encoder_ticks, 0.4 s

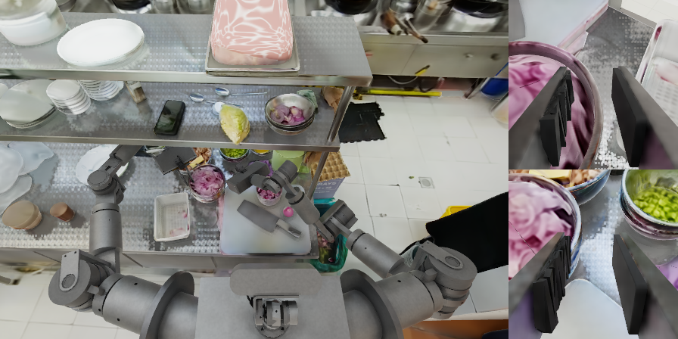R joints 153 -103 -119 -70 8 83 13, 537 119 188, 61 51 -61, 62 -78 -2, 24. L joints 0 55 10 -40 45 -112 -65, 495 320 170, -63 -44 -64, -57 82 1, 23. Camera -102 37 1184, 55 -1 -84, -1 -100 0
3785,877,689,1257,2139,2990,2198,24,2049,2672,2160,1593,2564,773,1311,23

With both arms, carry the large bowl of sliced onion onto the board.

3848,808,664,1500,2081,2818,2258,22,2049,2672,2160,1593,2564,773,1311,22
